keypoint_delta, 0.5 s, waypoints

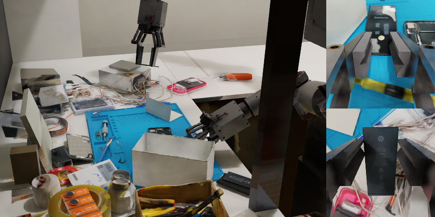R -58 429 1300, -15 94 -30, -91 -1 42, 38. L 28 542 907, -84 53 -11, -12 1 99, 21. Camera 561, 0 42 91, 100 0 0

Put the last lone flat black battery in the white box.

R500500500494500503505500498 L505500495501500498499500507
